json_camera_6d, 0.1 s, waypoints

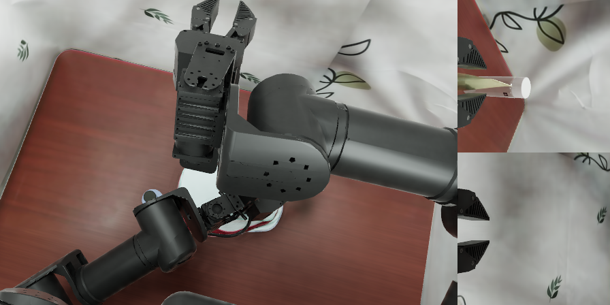R -2 -202 650, 16 -67 73, -98 -20 3, 29. L 175 34 961, 80 -38 46, 52 83 -23, 34. Camera 1018, 0 -27 -96
{"right": {"position": [-0.002, -0.202, 0.650], "rotation": [-0.131, 0.717, 0.685, -0.978, -0.205, 0.027], "gripper": 0.029}, "left": {"position": [0.175, 0.034, 0.961], "rotation": [0.294, -0.421, -0.858, 0.515, 0.826, -0.229], "gripper": 0.034}}

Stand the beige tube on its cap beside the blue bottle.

{"right": {"position": [-0.003, -0.202, 0.649], "rotation": [-0.132, 0.716, 0.685, -0.978, -0.205, 0.026], "gripper": 0.030}, "left": {"position": [0.177, 0.036, 0.963], "rotation": [0.293, -0.419, -0.860, 0.513, 0.828, -0.229], "gripper": 0.005}}
